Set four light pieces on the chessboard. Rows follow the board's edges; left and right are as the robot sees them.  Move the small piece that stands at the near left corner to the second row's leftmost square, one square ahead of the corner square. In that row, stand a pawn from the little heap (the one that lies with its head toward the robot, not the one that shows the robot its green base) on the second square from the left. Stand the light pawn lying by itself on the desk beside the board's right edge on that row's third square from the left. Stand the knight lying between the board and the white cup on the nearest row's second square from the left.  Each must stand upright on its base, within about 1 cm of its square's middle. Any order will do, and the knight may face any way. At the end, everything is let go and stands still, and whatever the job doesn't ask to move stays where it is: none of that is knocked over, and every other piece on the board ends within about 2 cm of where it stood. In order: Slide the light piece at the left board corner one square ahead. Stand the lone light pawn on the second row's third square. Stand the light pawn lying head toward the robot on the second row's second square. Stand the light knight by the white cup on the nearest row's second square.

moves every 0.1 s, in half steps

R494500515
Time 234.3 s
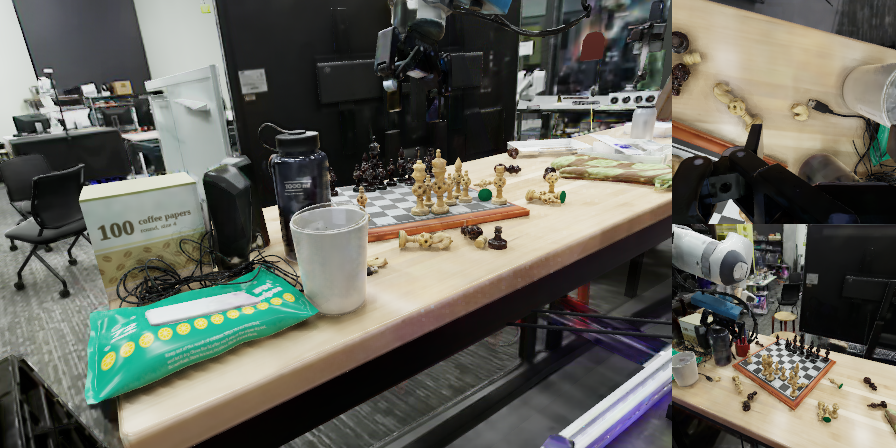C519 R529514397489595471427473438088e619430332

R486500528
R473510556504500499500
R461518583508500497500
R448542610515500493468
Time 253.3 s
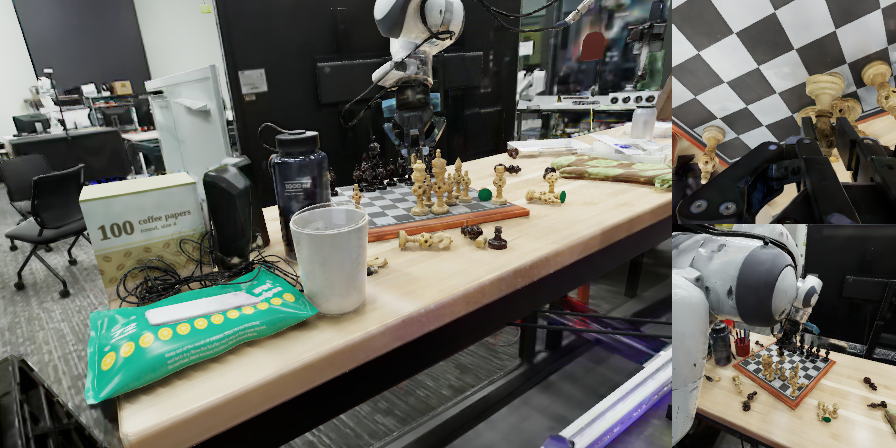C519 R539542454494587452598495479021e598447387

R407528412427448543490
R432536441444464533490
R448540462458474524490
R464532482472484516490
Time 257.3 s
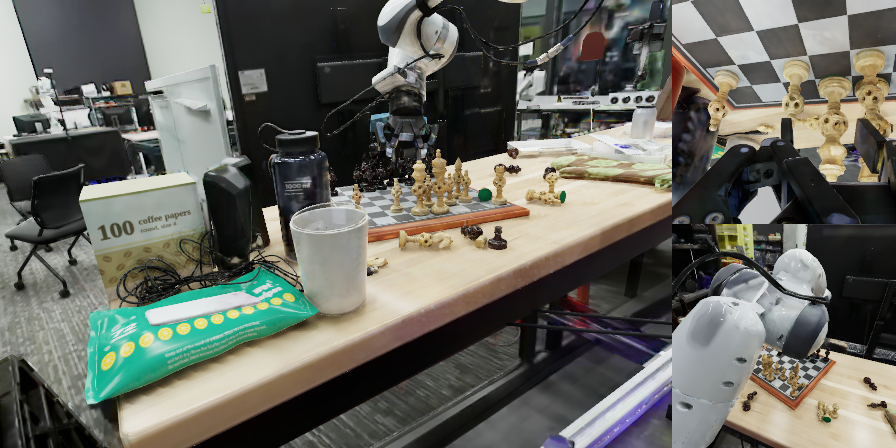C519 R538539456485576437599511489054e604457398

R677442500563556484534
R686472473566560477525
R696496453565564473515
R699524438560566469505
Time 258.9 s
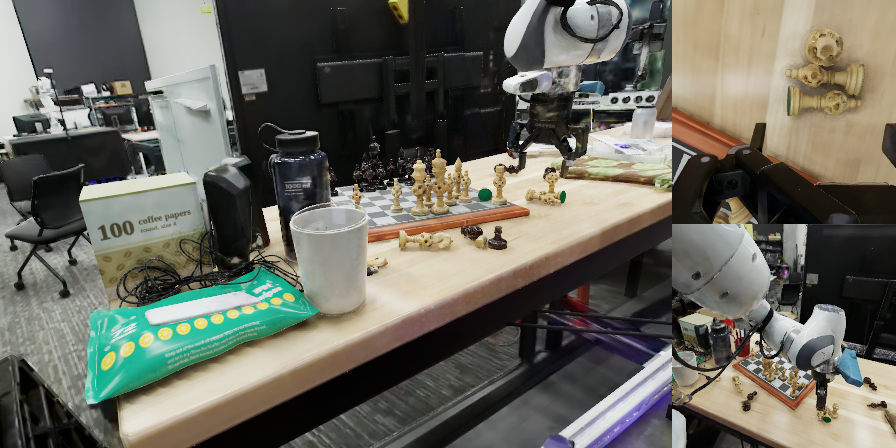C519 R606553453502599510563507423083e606430344

R512500499504504499500
R510500497
R508498497
R504498495
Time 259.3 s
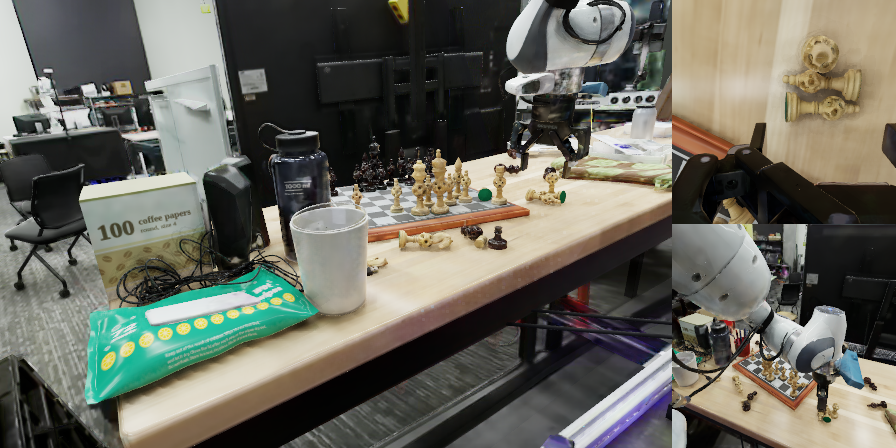C519 R607553453502599512562508422083e606430344

R502496496
R500494497
R499496498
hold
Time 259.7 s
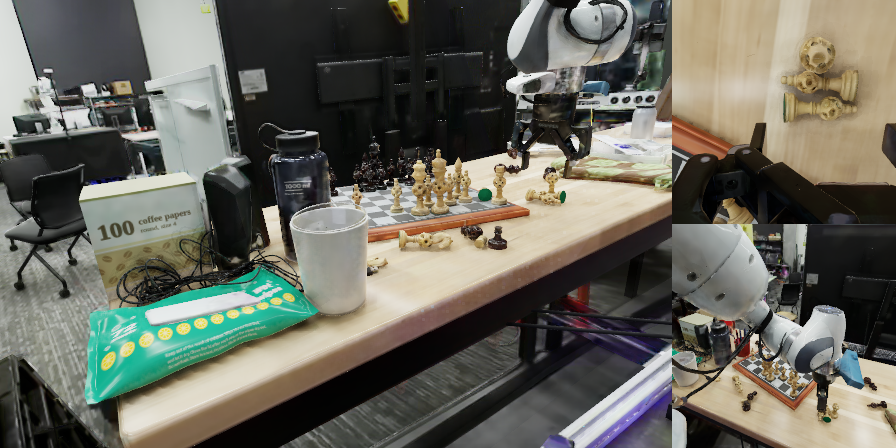C519 R607553452502599512562508422083e606430343

hold
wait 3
R499516498
R499532498
R500552500
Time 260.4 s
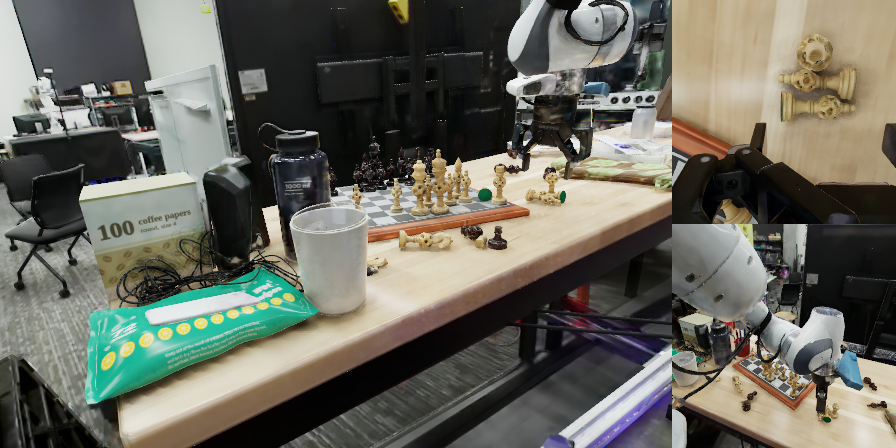C519 R607554452503599512562508422083e606430343

R501568504
R503570508498502501500
R504566512
R503554513
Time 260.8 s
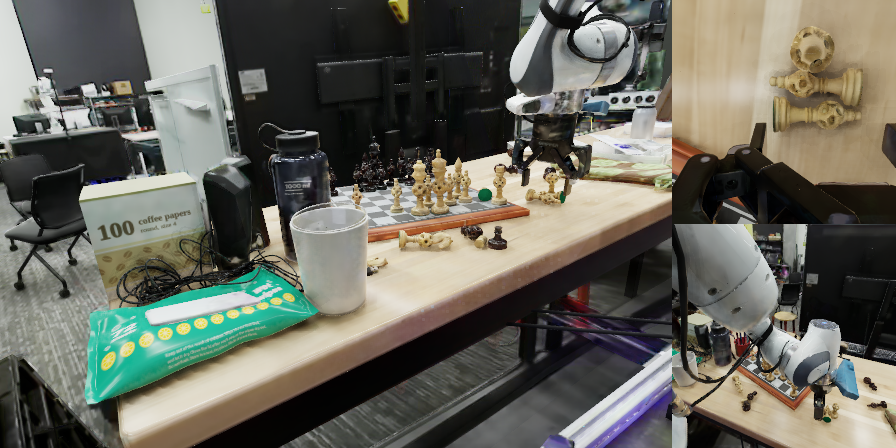C519 R607563451503599512561508421083e608430349

R503544513
R501530512
R501520512
R500512510
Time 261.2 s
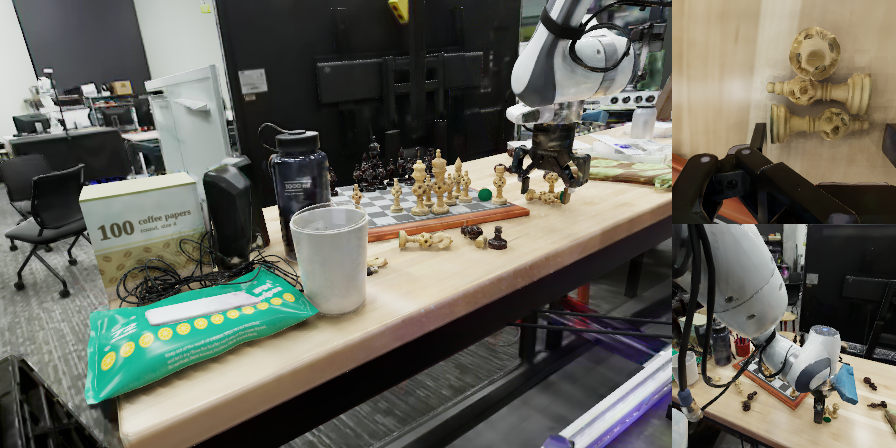C519 R608566451502599512561508421083e609431353

R500508510
R500506510
R501506512
R500506510
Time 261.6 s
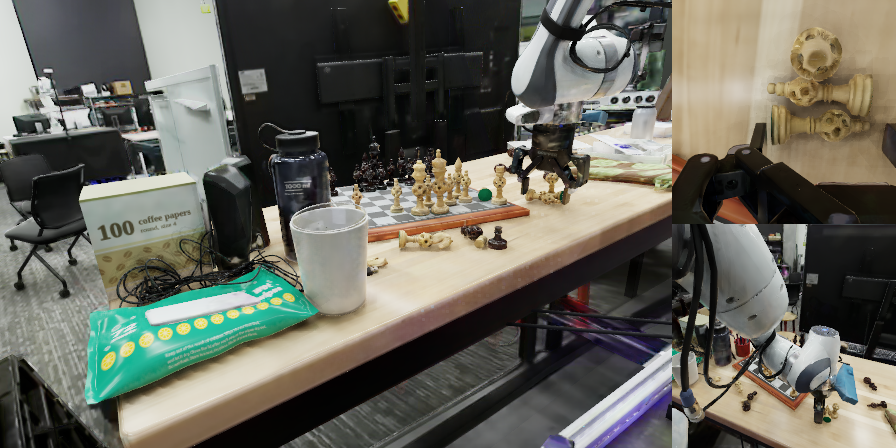C519 R608567452503599512561508421083e610431353

R500506510
R499504508
R499502506
hold
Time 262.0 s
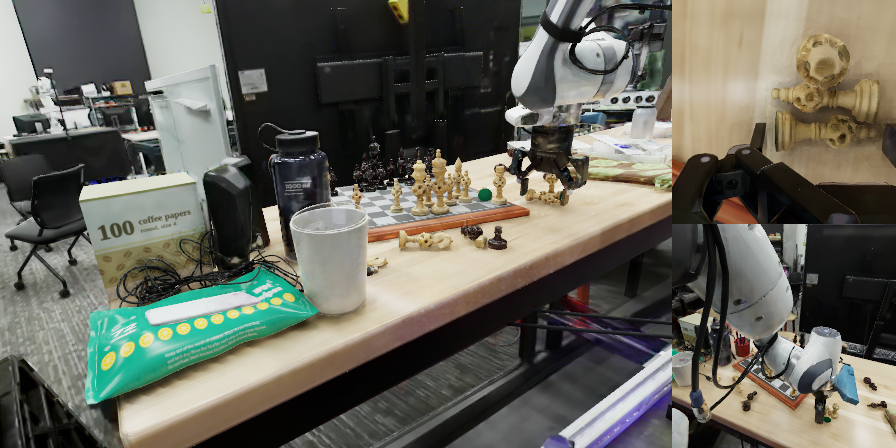C519 R608567453502599512561508421083e610431355

hold
hold
hold
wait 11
R500498497499500498460
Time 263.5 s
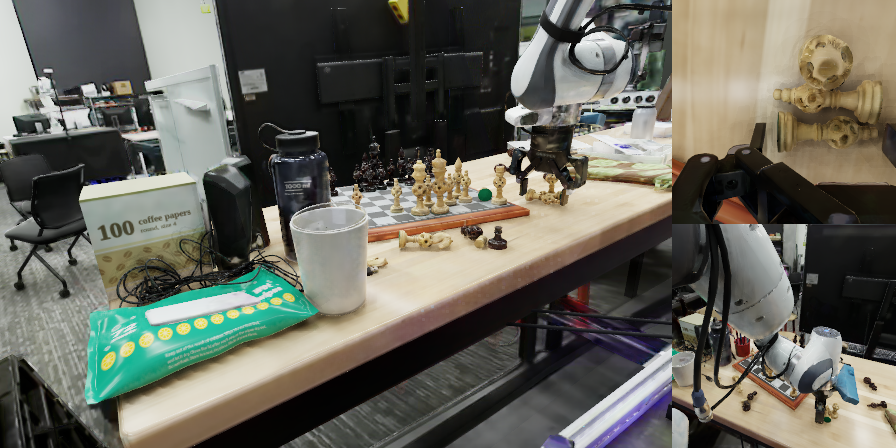C519 R608568453502599512561508421081e611431355

R500496497499500498460
R500496497500500500460
R500496497500500500460
R500500497500500500460
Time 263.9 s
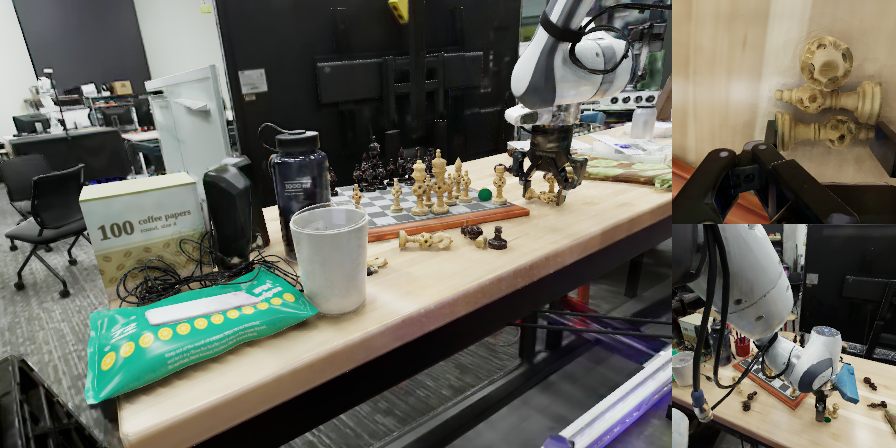C519 R608567453502599512561508421068e610431355

R499500496500500500460
R486492495500510500460
R472484494500520500490
R461486492499526498490
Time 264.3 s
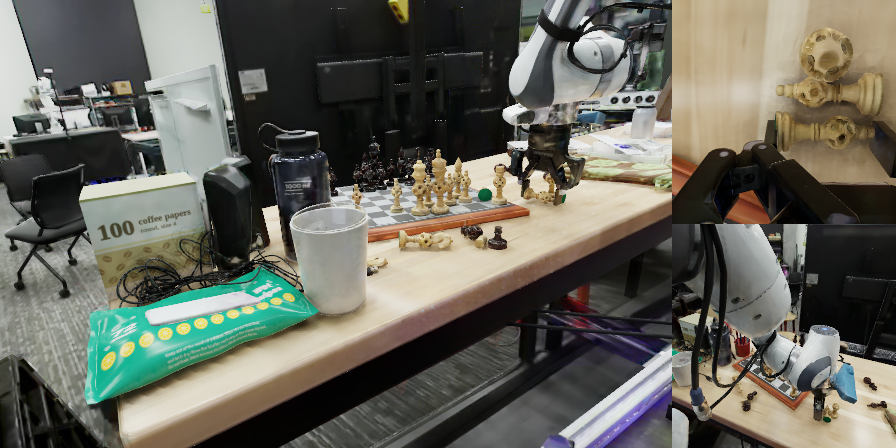C519 R607567453503599512558508419068e610431354

R455490494499530498490
R462500496499524498490
R472510499500520500490
R484510502498512501490
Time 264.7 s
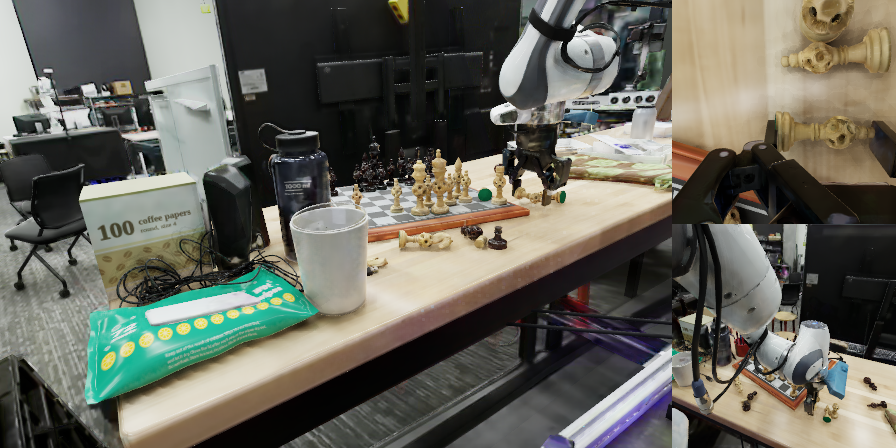C519 R600566452505599512546508412068e608431353

R492510503498506501490
R495508504
R495508504
R495508504
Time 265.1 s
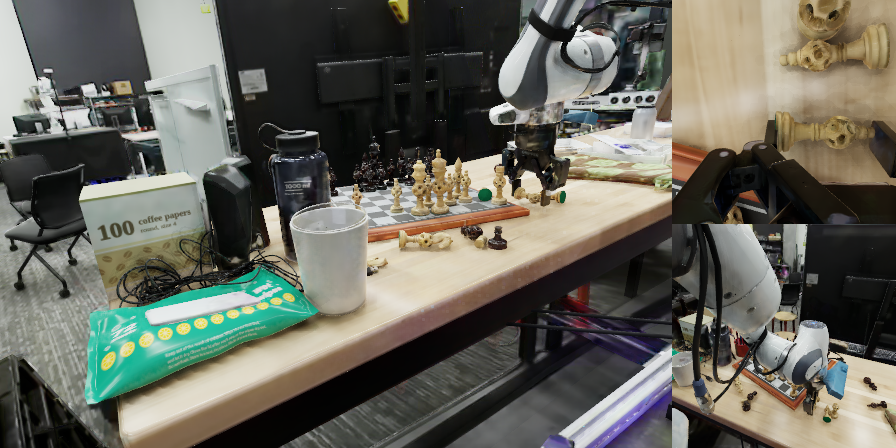C519 R600566452505599512545508411068e608431353

R495508504
R495508504
R495506506
R495502506
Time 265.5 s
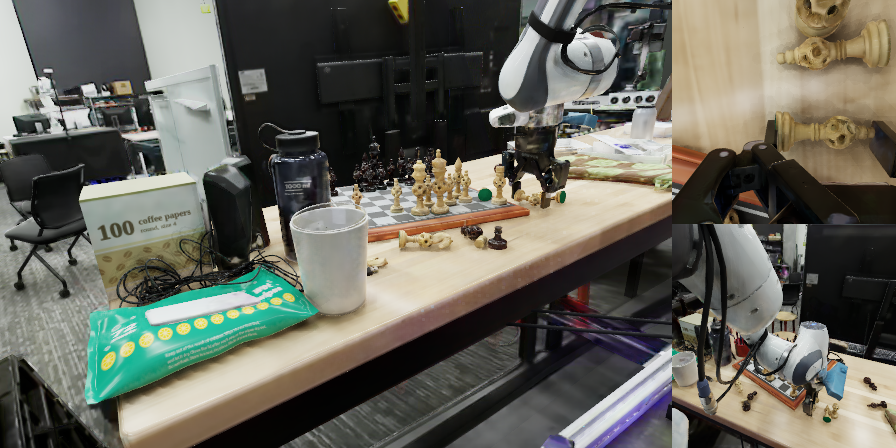C519 R600567451505599511545507411068e608431354

R496500508
R498498507
R500498503
hold
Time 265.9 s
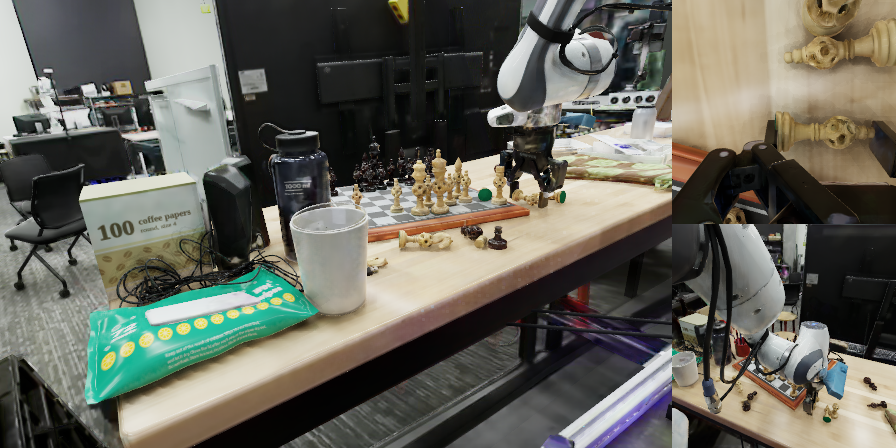C519 R599567452505599511545508411068e609431355

hold
hold
R502502499
hold
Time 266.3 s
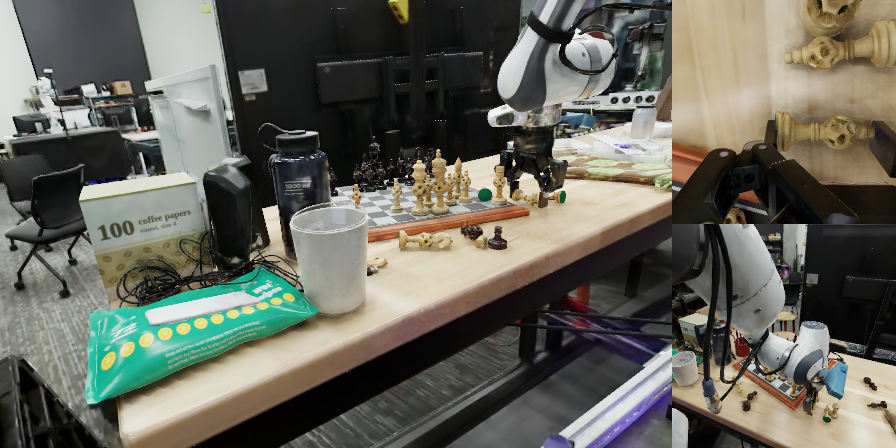C519 R599567452505599511545508411068e609431355

R502504499500500500516
R500504500500500500516
R500502500500500500516
R500502500500500500509
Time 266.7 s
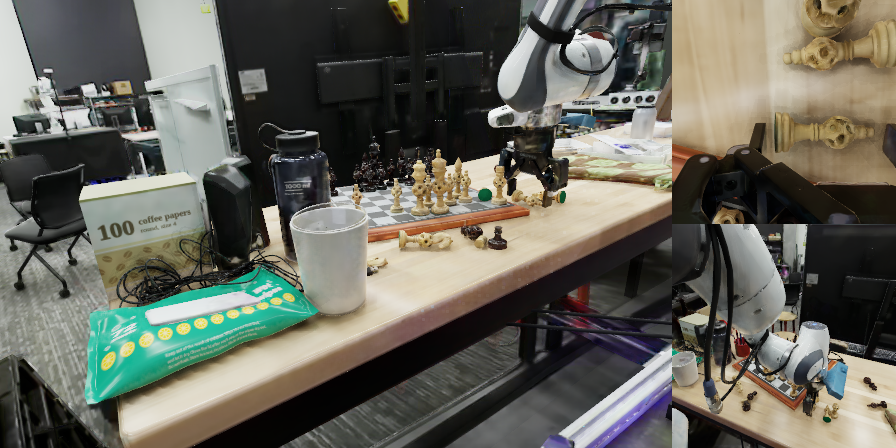C519 R600567452505599511545507411083e609431355

R500486497502506503500
R501470494502510506500
R501460489505530519500
R504450482506544528500
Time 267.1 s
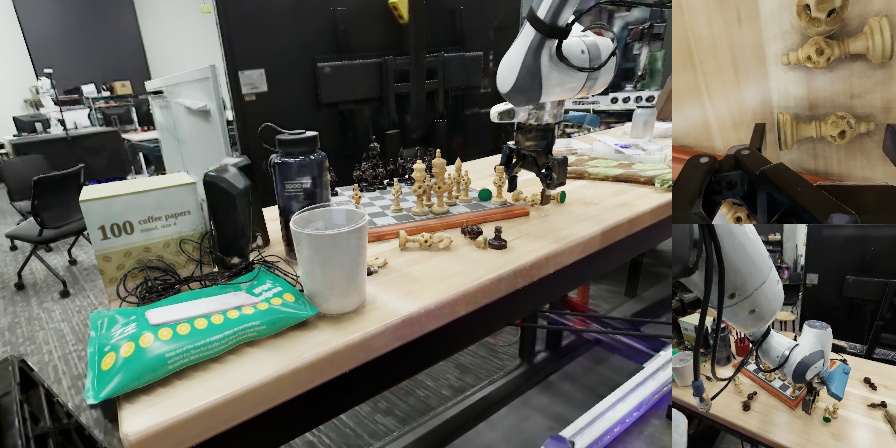C519 R599565453500599511535511407083e608431353

R510452474510562540500
R514460466514574545500
R518466461518584549500
R521472461522590551500
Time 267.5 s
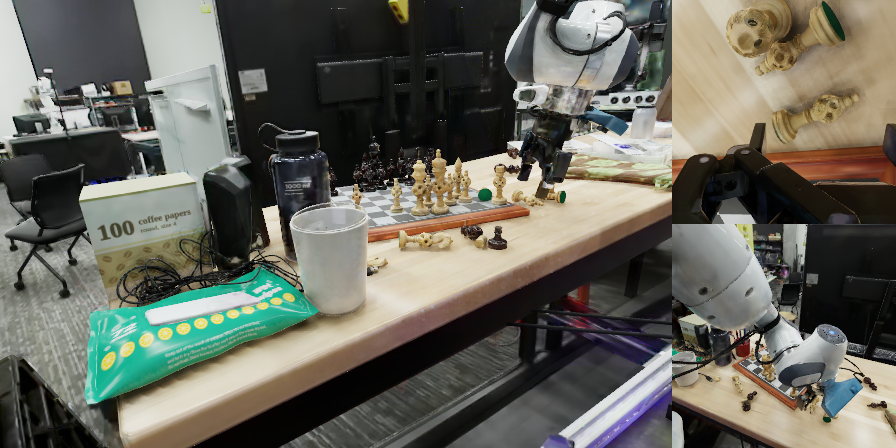C519 R599560451480596520491519402083e608430345

R524472462523592553500
R528472461523592553500
R532466460523590556500
R536462458522590559500
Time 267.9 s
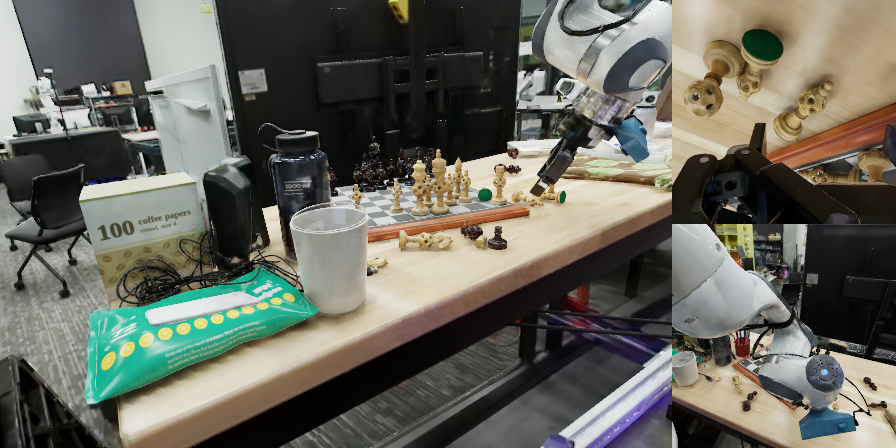C519 R601557448466584542439515422083e609429336

R536460458524580555473
R534460456523570550473
R524474466521550537476e513508425
R515486473519534528487e511506449
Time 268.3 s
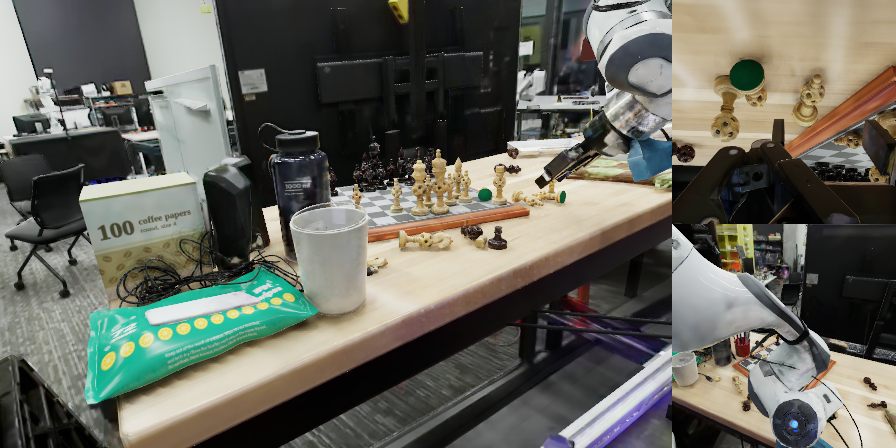C519 R605553444464570562414501449057e610430328

R511494481514518515500
R509498485509510505500
R509498485507504500500
R507498487
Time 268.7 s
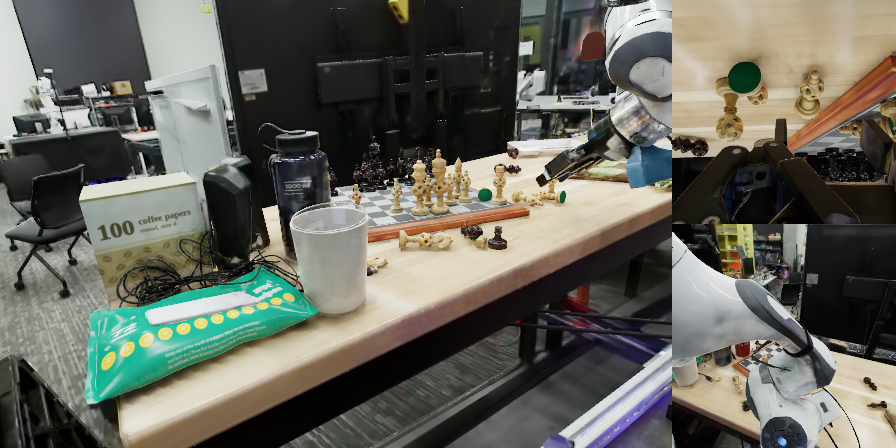C519 R605552444464565567411497454056e611430326

R509500485
R509500485
R507500487
R507498490
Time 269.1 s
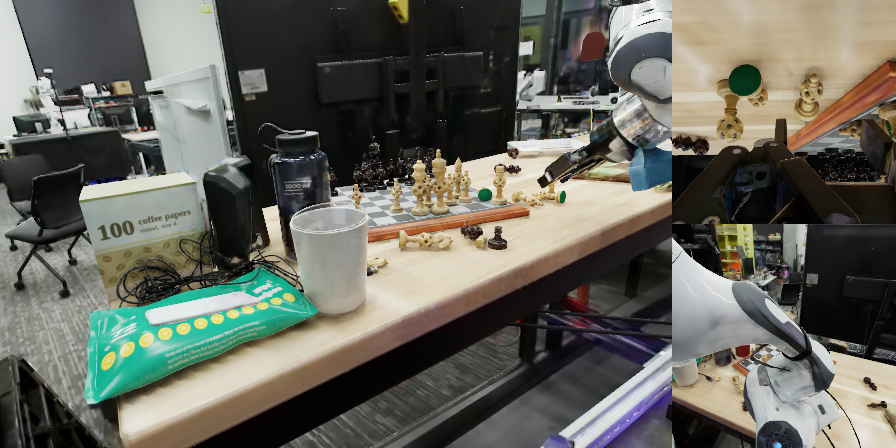C519 R605553443464565567411499454056e611430325

R505496494
R504498499
hold
R504502502
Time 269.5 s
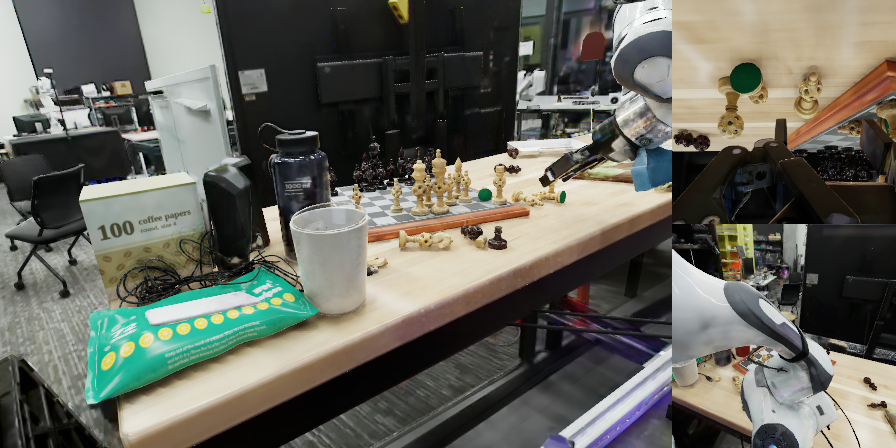C519 R606552442465564568411500454056e611431323

R504504502
R504504502
R501504502
hold
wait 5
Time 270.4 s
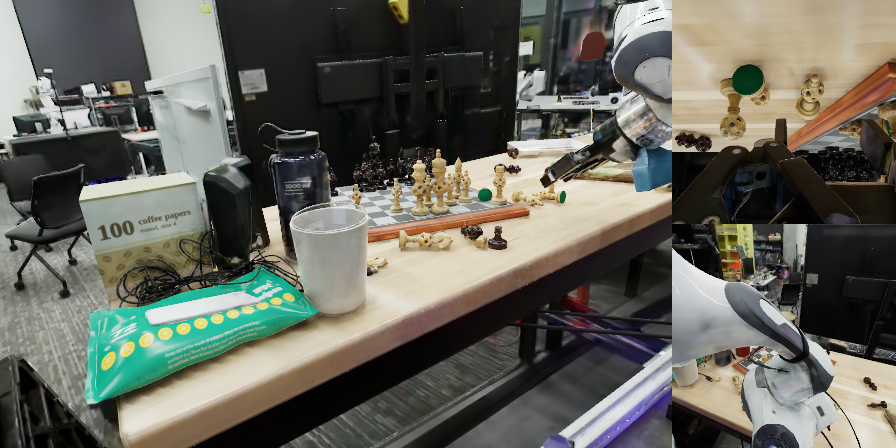C519 R606552441465564568411500455056e611431323

hold
hold
R500498503
R500498503
R500496503
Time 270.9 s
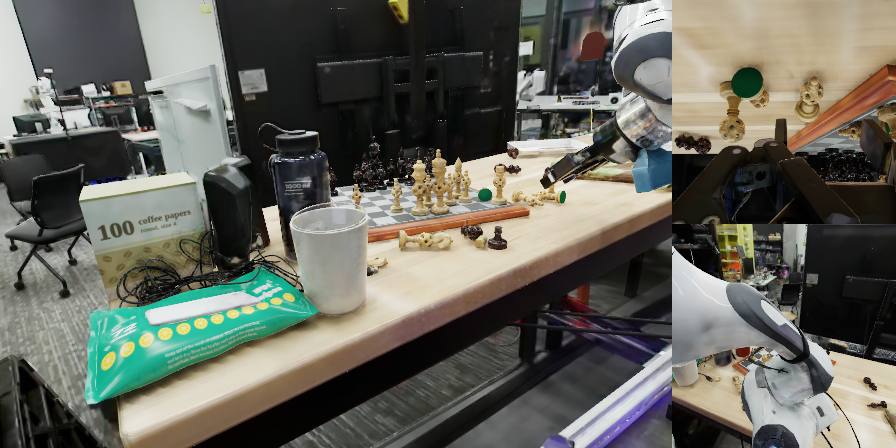C519 R606552441465564568411499455056e611430324

R499512506500500500472
R499528506500500500472
R499546511497500500475
R497560515497500500486
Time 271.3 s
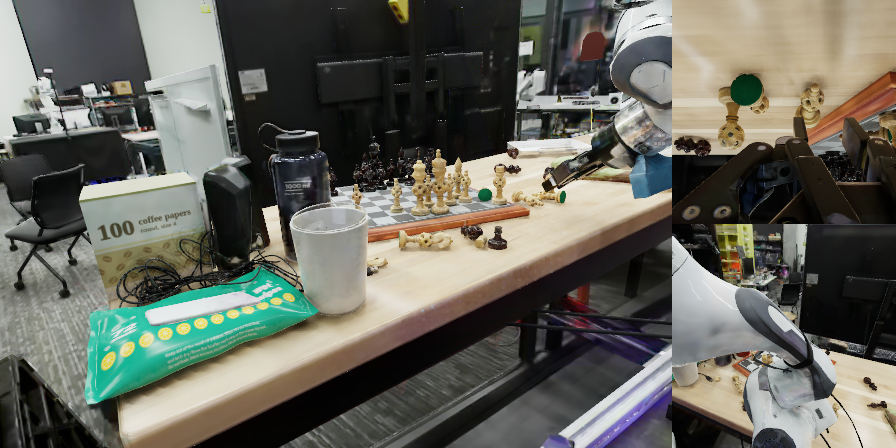C519 R606555442465564569411500455030e611430328

R494560522
R492554526
R494544525
R493532523
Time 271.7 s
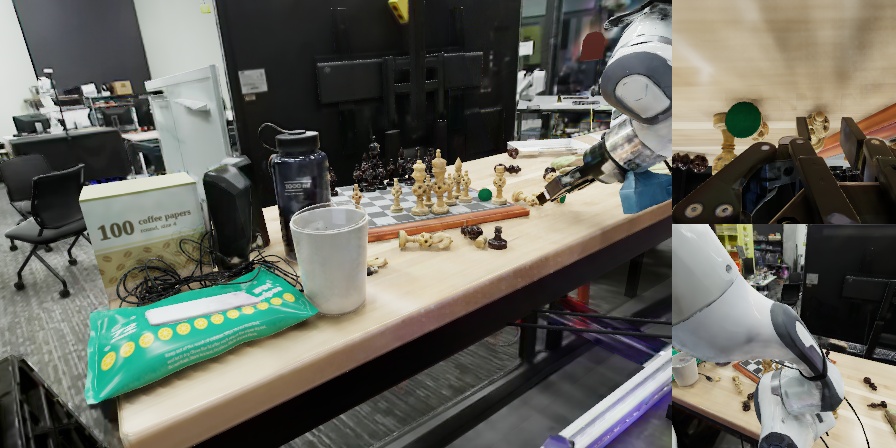C519 R605562445465564568411499455028e611429339

R495520516
R497512510
R498504504
hold
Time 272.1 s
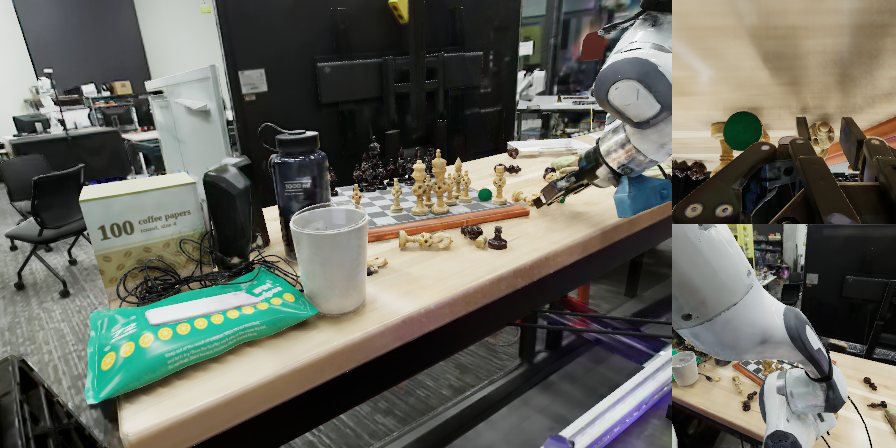C519 R604564446465565568411499455028e612429344

hold
hold
hold
R502500499500500500472
R502500499500500500472
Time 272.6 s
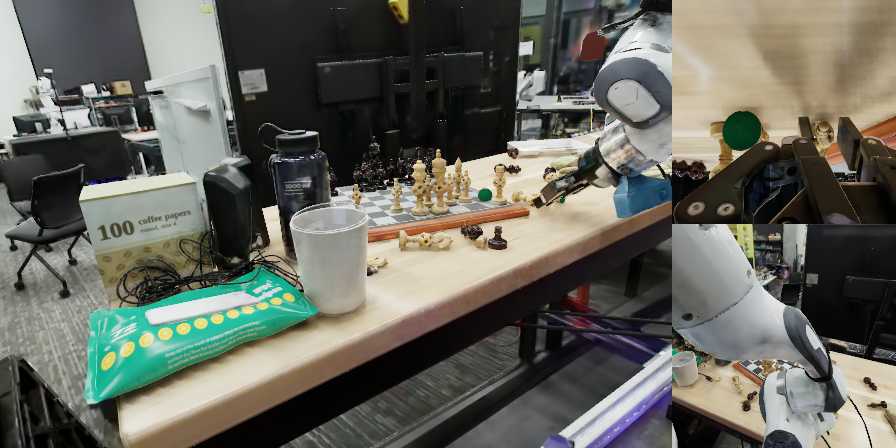C519 R604564446465565568411499455025e612429344

R502500499500500500476
R499500498500500500486
R499500498500500500493
R499500498500500500493
R497482500500500500493
R497462500
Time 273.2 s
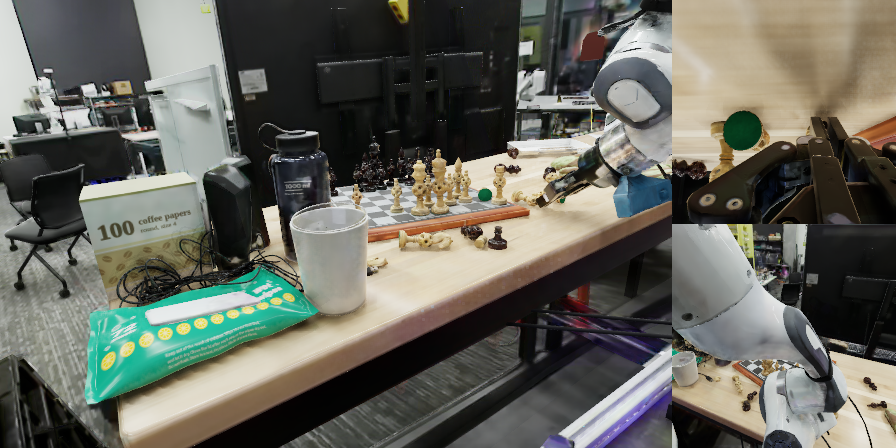C519 R604564447465565568411499455007e612429343

R488428507497496500493
R477396510493494500493
R453372521488490501493
R435358530487490503493
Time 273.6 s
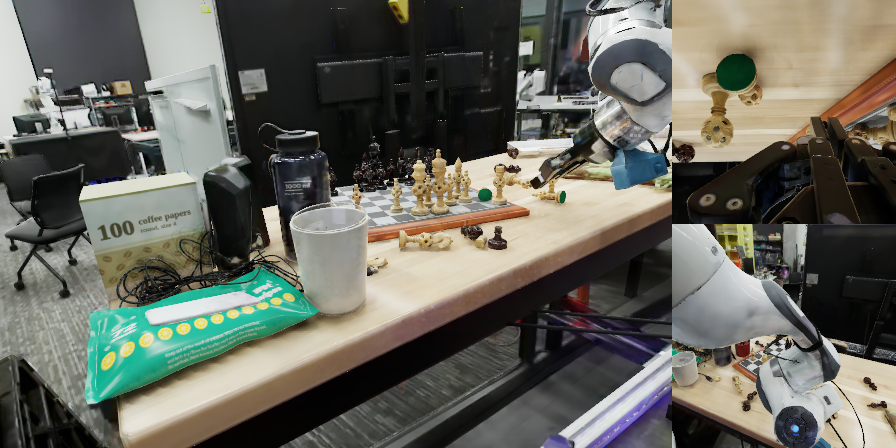C519 R600552450461567563414497449007e611429334

R412362540481486502493
R398374548477486503493
R380396554467486500493
R364414562462484499493
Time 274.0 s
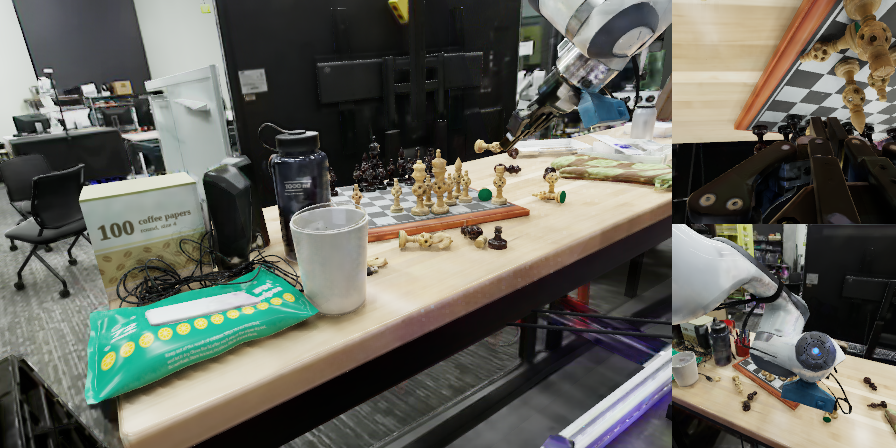C519 R587535456456573552419492442007e611430326

R349438563455486497493
R344456567448490492493
R342480563443496481493
R335494561438500475493
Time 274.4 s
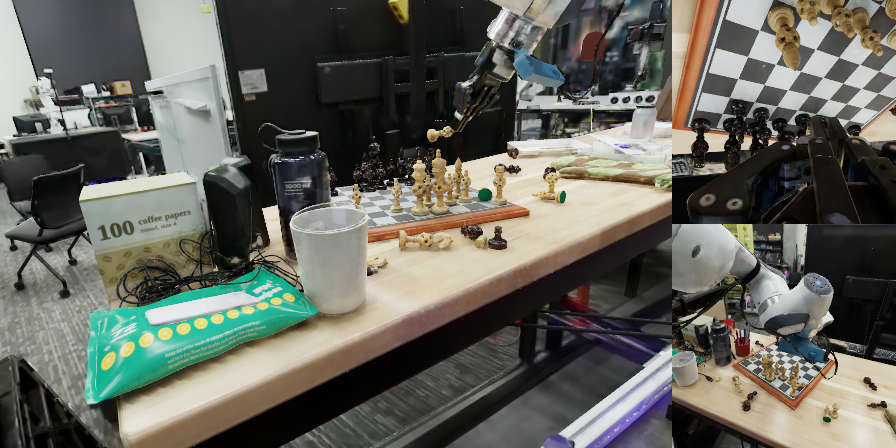C519 R563525462456584531423483438007e607430334

R338510542434506463493
R386514535450510471493
R387520524446514463493
R397532494435516449493
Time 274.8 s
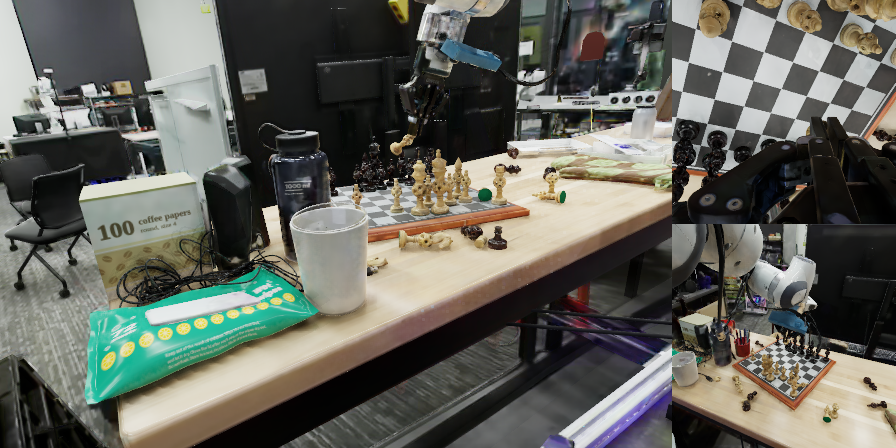C519 R540527463476597501419480445007e604433357

R388536473426516436493
R409530484444514450493
R418544475441512447493
R434550460435512442493
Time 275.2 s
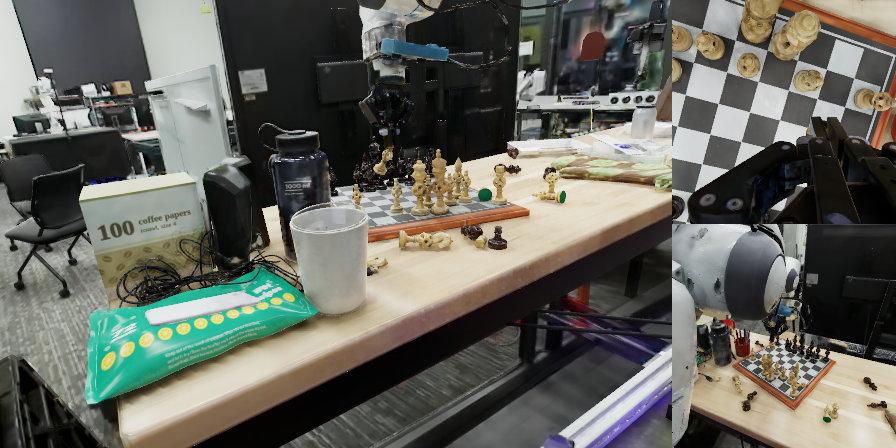C519 R527531454502595468413486453007e598444381

R450542468447510450493
R451552472453508453493
R458556469455508454493
R469554473464506460493
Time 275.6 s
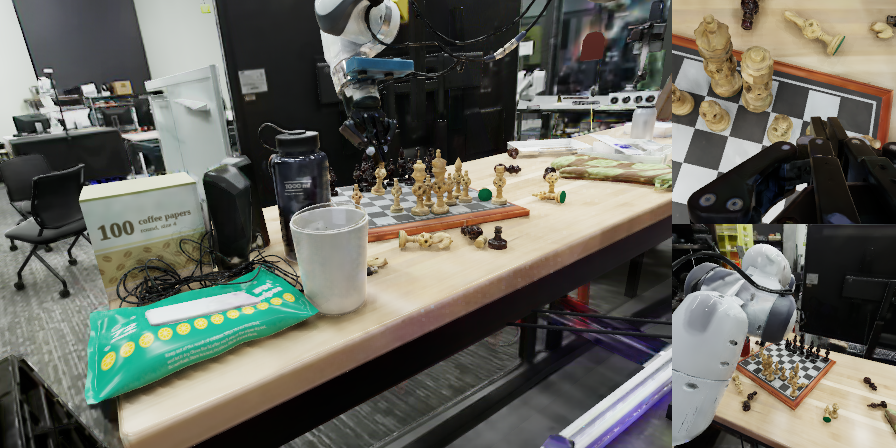C519 R522538446519582445410491457007e587461397

R473558481474506467493
R480550493486504475493
R488536501495504481493
R495518506501504484493
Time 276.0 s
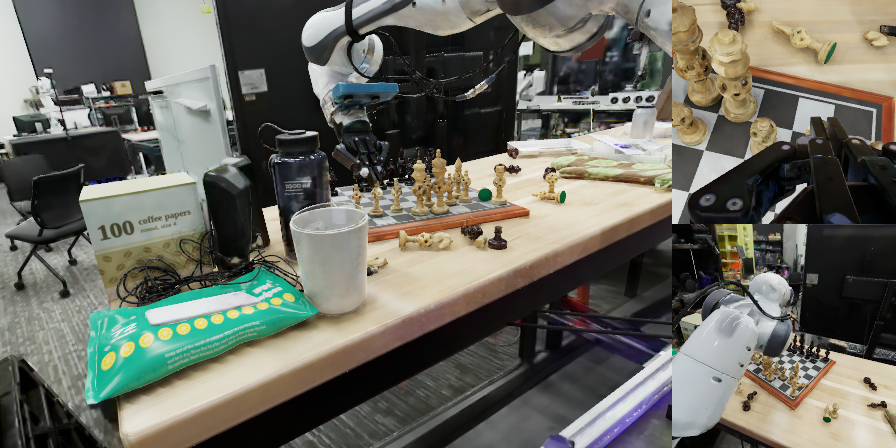C519 R518547442525570434409494458007e579477403

R498504507505502486493
R499496506507502487493
R500496503507502487493
R500498500507500487493
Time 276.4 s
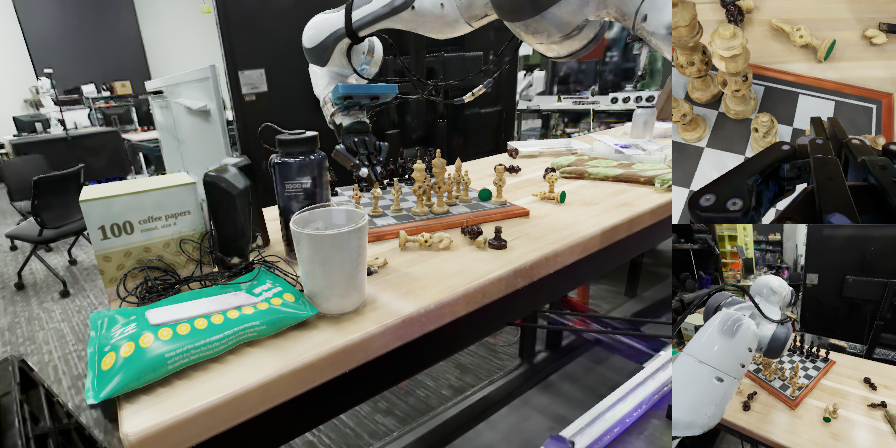C519 R518547443525570434409494459007e578478404

R500500500506500485493
R500502500506500488493
R498504501504500492493
R500504503
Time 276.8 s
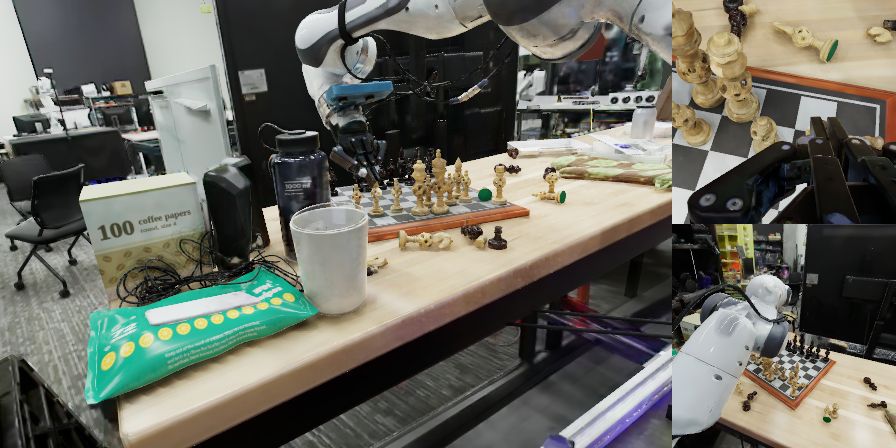C519 R518547443529571436409500459007e576479403

R502502503
R502502503
hold
hold
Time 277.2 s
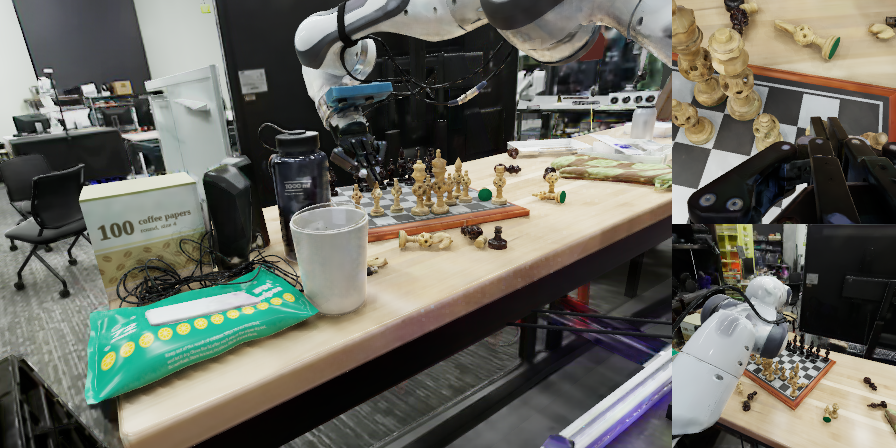C519 R518547443530571436409501459007e575480403

hold
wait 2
R500500497
R500502497498500501526
R500502497498500501526
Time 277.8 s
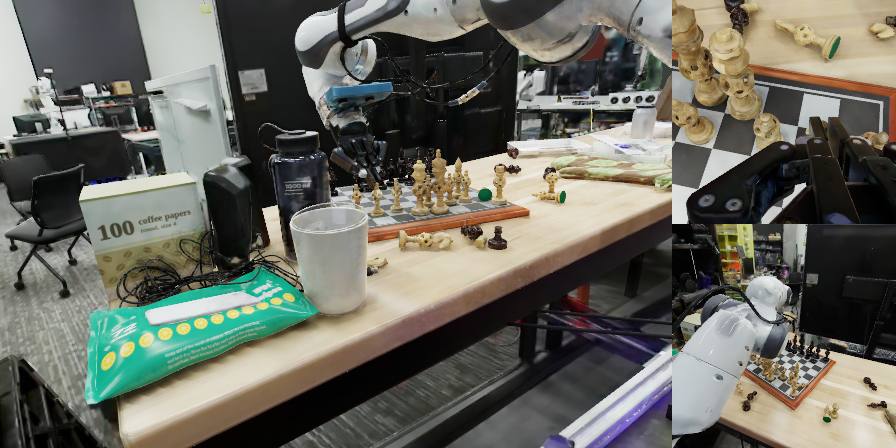C519 R518547443530571436409501459014e576480403

R500502497498500501524
R500500497498500501514
R496486498500506503505
R493470500500510503500
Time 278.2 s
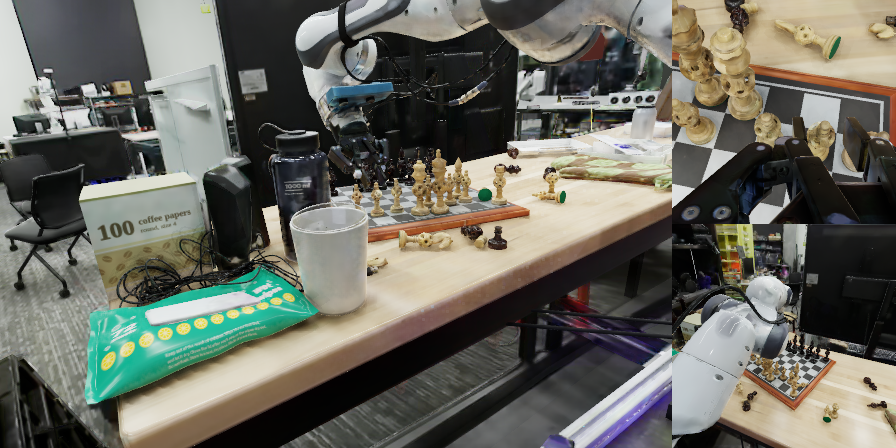C519 R518547443529570435408501460033e576479403

R491458489502528503500
R493448478505544504500
R500452457510564503500
R511464456510554500500
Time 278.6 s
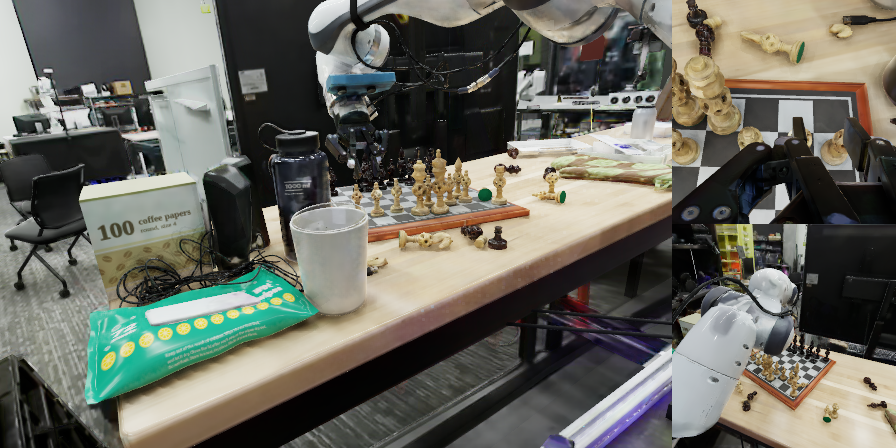C519 R515541443512572431402497480033e582472402

R526472435510566497500
R531484416512578496500
R532494420511566494500
R551502405510576490500
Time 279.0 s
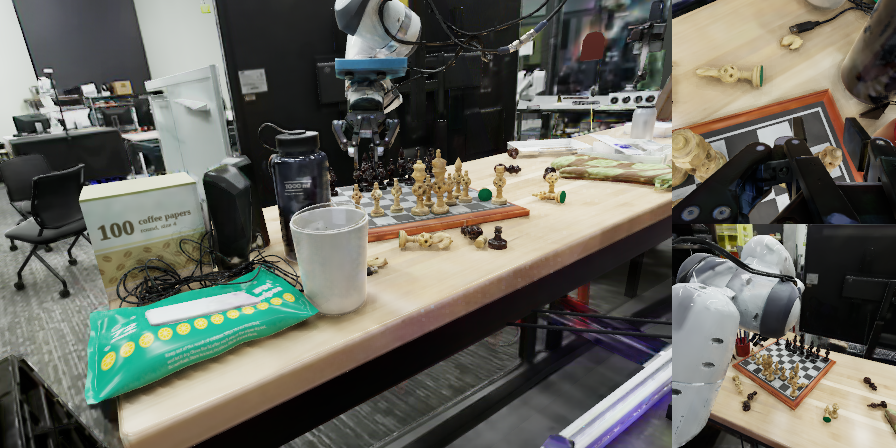C519 R514536437488573433401495513033e593453391

R558514395511590489523
R561516392514606489523
R581520392515614486519
R599530386512618483510
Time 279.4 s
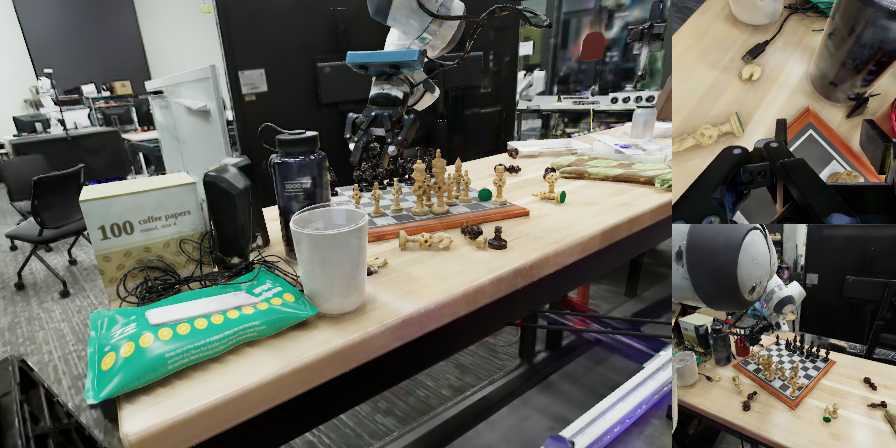C519 R514534427459575448418494557056e601437368

R618550384507620482500
R628564391505622484500
R637570412503622488500
R638566430503622490500
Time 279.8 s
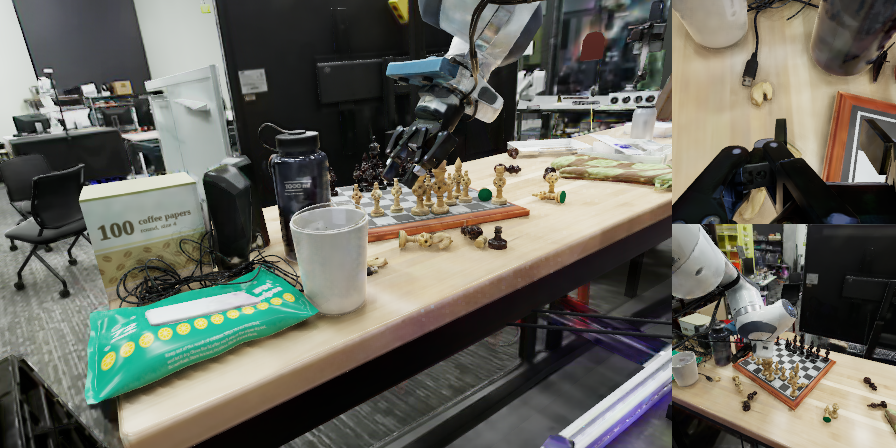C519 R526542413439576476463499593056e606430337

R630564446502610493500
R620562456502600496500
R596558471502576496500
R573554484502556496500
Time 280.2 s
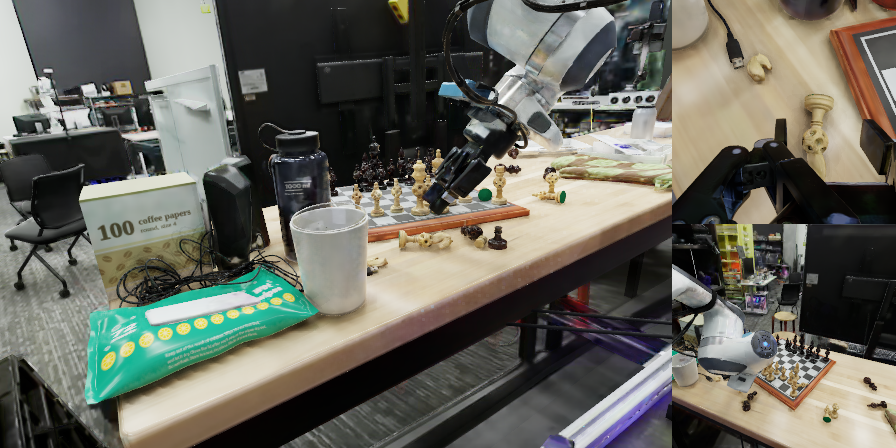C519 R537550406434575502504501600056e610432317

R552536495502536496500
R538524501502522496500
R531514504502514496500
R526510505504510495500
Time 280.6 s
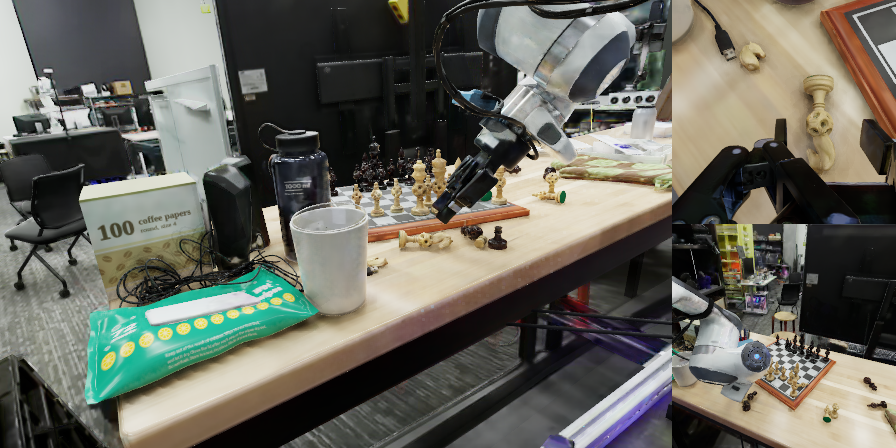C519 R540553405434575509515502599056e611433314

R526510505504510495500
R526510505504510495500
R523508500502506496500
R516504498
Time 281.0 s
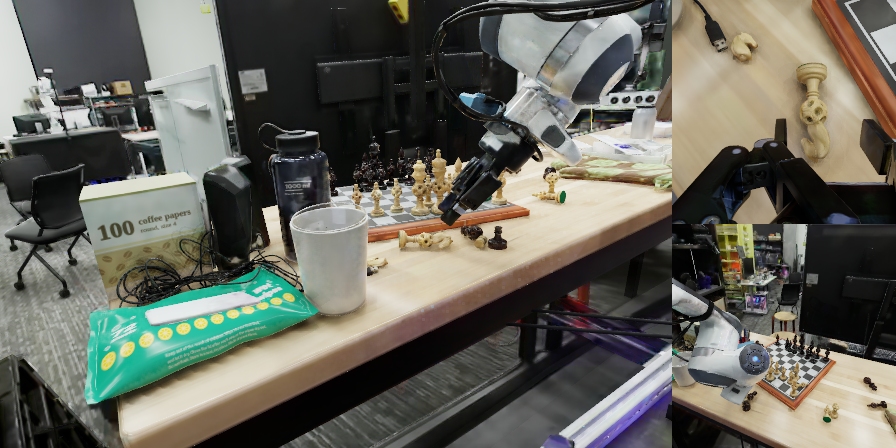C519 R543555406436576511518501598056e611433313

R509498498
R503496500
hold
hold
